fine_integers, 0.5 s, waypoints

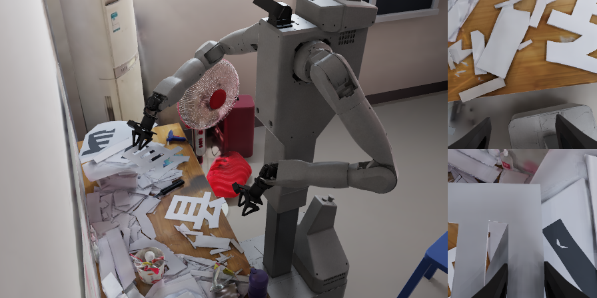R 625 -287 294, 56 31 -77, 50 -87 1, 32. L 285 125 137, 53 -10 -84, -19 -98 0, 58. Base. Head 0 60. Camera 899 1389 1411, -32 -76 -56, -92 39 0
62525,-28722,29386,-27163,-7270,-9830,3205,28487,12527,13665,29527,-2869,8682,5818,0,0,0,0,10501

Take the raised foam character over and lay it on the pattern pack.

70385,-46606,29219,-26836,-6889,-9716,2637,28372,12443,13623,29524,-2881,8643,5858,-11,-1,1,0,10501
